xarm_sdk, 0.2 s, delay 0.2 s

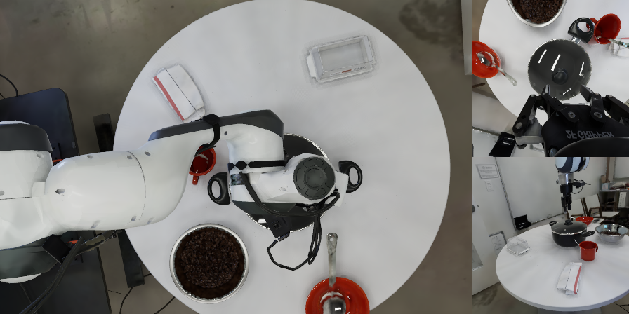R 683 -78 221, 0 1 -100, -30 95 1, 73. Camera 547 -76 1386, 2 7 -100, 98 -22 1
arm.set_servo_cartesian([683.3, -77.8, 221.0, 179.7, 0.0, -162.4])
arm.set_gripper_position(730)

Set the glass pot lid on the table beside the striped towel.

arm.set_servo_cartesian([682.5, -79.2, 193.6, 179.6, 0.0, -162.5])
arm.set_gripper_position(726)
